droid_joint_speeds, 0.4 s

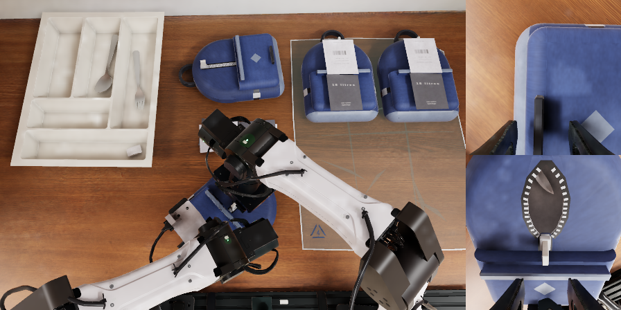R joints 49 115 97 -71 -11 94, 229 67 125, -14 14 -98, -70 -71 0, 31. L joints -59 76 43 -64 -25 -107, 149 143 88, 29 31 -90, 72 -69 0, 36. Camera 59 55 896, 32 3 -95, 5 -100 -2

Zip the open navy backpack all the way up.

[0.01, -0.02, -0.03, 0.03, 0.01, 0.01, 0.66, 0.01, 0.01, 0.01, -0.01, 0.02, 0.01, 1.00]
